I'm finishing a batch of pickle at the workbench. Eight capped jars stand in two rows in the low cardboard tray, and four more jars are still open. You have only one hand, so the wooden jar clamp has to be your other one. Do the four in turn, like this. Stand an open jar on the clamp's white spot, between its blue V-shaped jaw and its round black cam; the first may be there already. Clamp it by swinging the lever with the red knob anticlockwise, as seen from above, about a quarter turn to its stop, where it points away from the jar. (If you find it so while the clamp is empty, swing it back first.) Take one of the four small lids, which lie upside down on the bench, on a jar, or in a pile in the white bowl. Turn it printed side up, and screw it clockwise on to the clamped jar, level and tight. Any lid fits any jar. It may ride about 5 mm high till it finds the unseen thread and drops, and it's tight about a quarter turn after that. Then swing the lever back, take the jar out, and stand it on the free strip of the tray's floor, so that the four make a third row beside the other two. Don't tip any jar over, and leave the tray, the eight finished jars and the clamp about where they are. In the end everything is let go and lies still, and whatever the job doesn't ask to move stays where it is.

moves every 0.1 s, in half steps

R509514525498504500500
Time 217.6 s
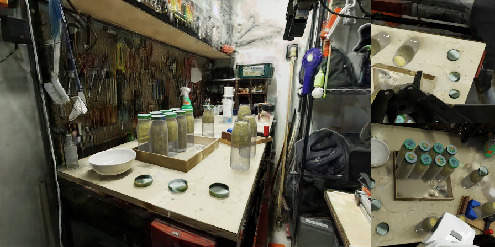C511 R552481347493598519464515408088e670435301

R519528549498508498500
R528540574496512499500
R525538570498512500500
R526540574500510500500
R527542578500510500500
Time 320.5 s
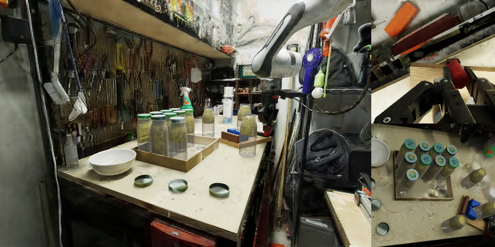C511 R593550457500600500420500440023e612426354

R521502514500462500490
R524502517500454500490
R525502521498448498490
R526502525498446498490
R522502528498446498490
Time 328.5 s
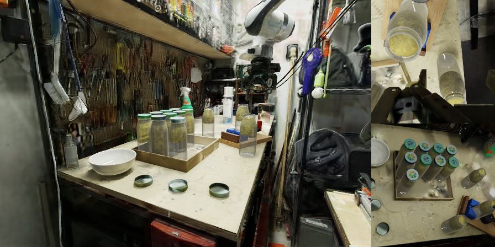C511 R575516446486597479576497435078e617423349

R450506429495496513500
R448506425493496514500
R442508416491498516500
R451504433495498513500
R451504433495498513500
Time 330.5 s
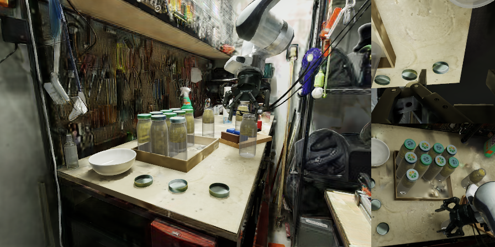C511 R544529393475586456584497446078e621419333

R450500437494498511500
R447498433493498514500
R441500424491498514500
R450498439492498512500
R450498437492498512500
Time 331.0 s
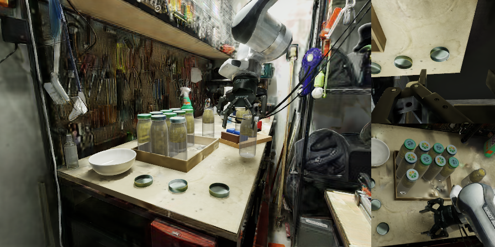C511 R537532380474583451586497448078e620419332

R448498435493498514500
R442500426491498514500
R451498441493498514500
R448502439493496514500
R446504436493496514500
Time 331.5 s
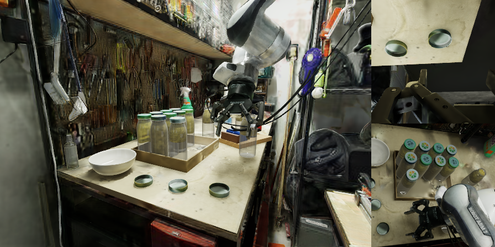C511 R530535368472579446586496450078e619419331

R441508433491496514500
R441526433491494514500
R444544438489494515500
R455538462492496512500
R463554479492496512500
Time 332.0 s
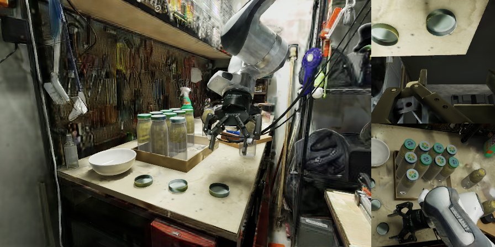C511 R524542356471576441588497452078e615420332

R465564491492496512500
R468560494494498511500
R471564498494498511500
R471558500494498509500
R471552500496498509500
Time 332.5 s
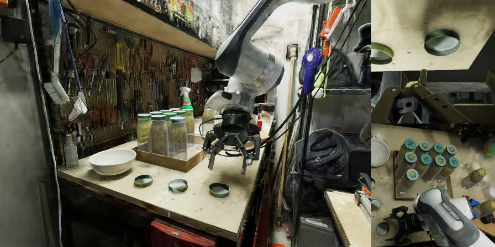C511 R524554354471574439588497454078e608422338

R470542502496498511500
R466532505496498511500
R464524505496500511500
R463518508498500511500
R461514508498500511500
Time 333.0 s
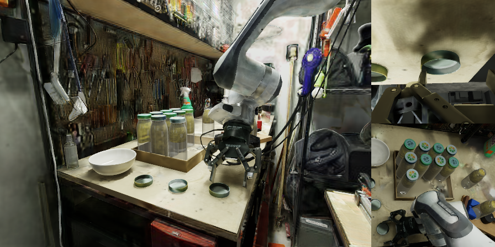C511 R525561354471573438589496454078e603424342

R461508508498500511500
R461508508498500511500
R461510508498500511500
R465510507498500509500
R465510507498500509500
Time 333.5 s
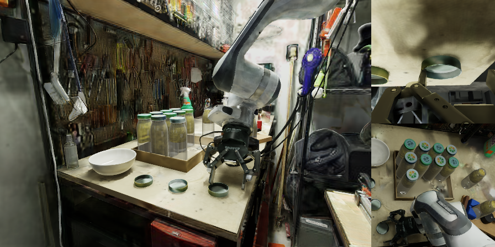C511 R524562354470572438589497454078e602425343

R467510507497500507500
R467510507497500507500
R469510507497500507500
R469510507497500507500
R473510506497500507500
R482510504
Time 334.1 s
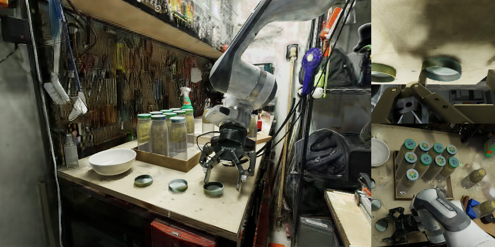C511 R521563354468571438589500454078e601425344

R490508502
R494508501
R496508501
R496508501
R496508501
R496508501
R496508501
R496508501
R496508501
R496508501
R496508501
R492488502498504500500
R489466504498508500500
R477468507498520500500
R467468509498530500500
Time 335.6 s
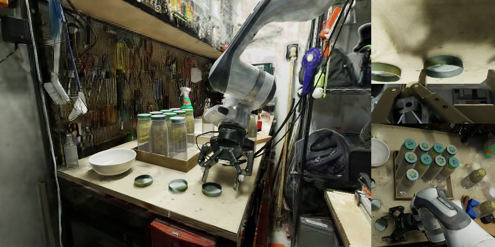C511 R519562355465571439587500450078e600426344

R471470506500526500500
R482480502500520500500
R491488498500514500500
R495494495500510500500
R497498495500508500500
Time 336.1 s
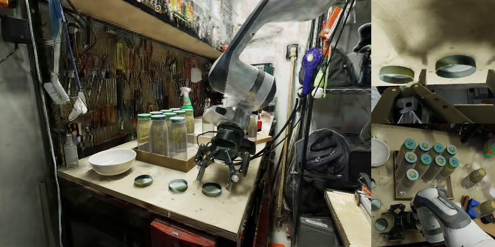C511 R516563356460571442582499442078e600426344

R495502495500508502500
R495504497500506502500
R495504497
R495498497
R495492497
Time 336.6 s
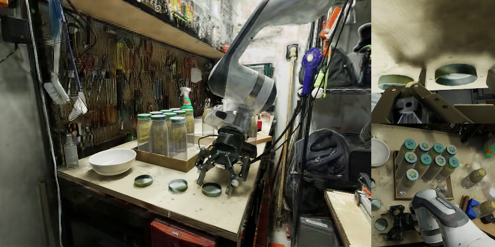C511 R516566356459571443580498440078e599426345

R494488499
R494488499
R494488499
R496488499
R498488498
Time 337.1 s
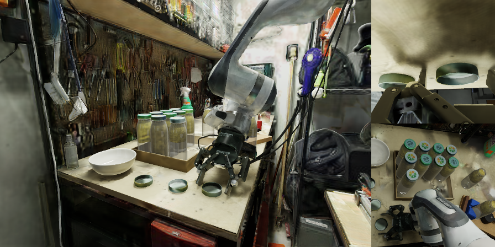C511 R515565356458571443580499440078e599426345

R498488500
R500490500
R500490500
R502494500
R504496497
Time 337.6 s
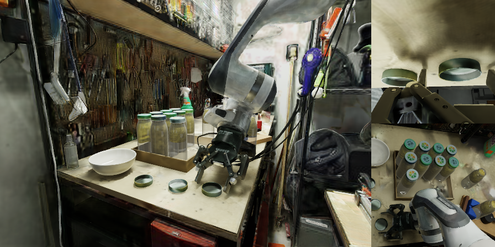C511 R514564356457571444580501440078e599426344

R505500497
R505502497
R504502497
hold
hold
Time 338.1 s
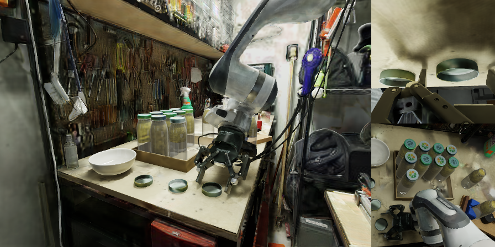C511 R515564356458571444580500440078e600426344

hold
hold
R500498500500502500460
R500498500500502500460
R500498500500502500460
R500500500500500500460
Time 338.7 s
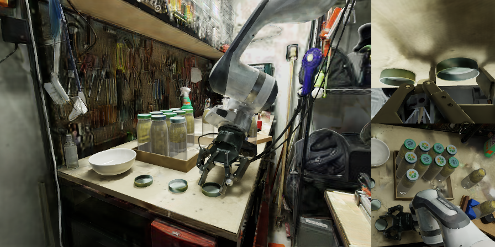C511 R515564356457571444580500440054e600426344

R500500500500500498460
R500502500500500498460
R500502500500500498460
R500502500500500498460
hold
hold
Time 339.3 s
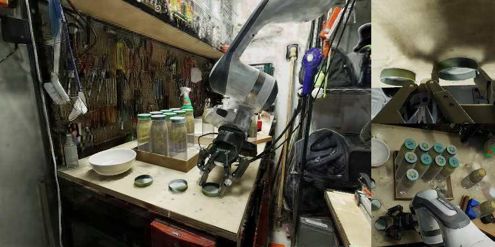C511 R515564356457571444580500440051e600426344

hold
hold
R502472502507498494490
R503442504514498489490
R503442505527496482490
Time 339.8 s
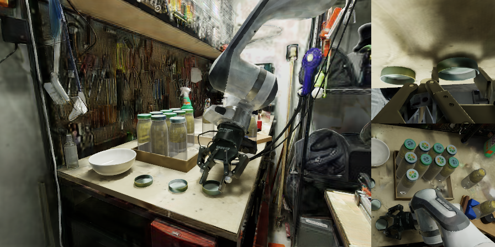C511 R515561356460574446580499440051e602425342

R503448504538494476490
R506466501543494473490
R512482499545494470490
R515494501545494470490
R515500505545494470490
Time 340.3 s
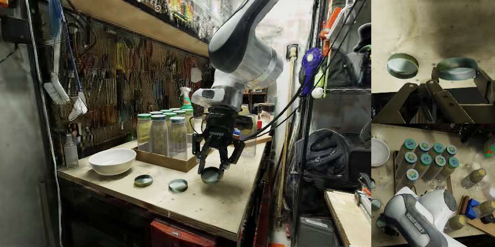C511 R515556357478592467582500443051e608421333

R514504507543494471490
R512504510543494471490
R512504510543496473490
R508502511545496472490
R506500511545496472490
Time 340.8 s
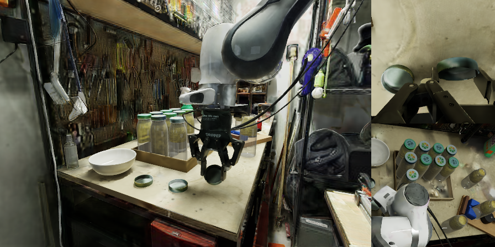C511 R517556358497600496584500446051e608421330

R502500512545494472490
R502498512543496471490
R501500514542496469490
R499502516542496469490
R498506519544496468490
